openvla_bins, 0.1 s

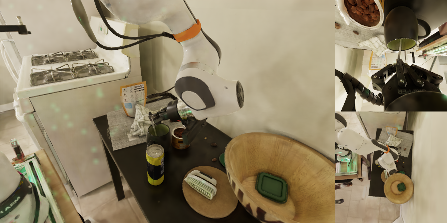R -59 23 643, -69 19 70, -58 42 -69, 8. Camera 522, 2 -84 -54

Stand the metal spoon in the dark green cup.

128 128 128 128 128 128 9
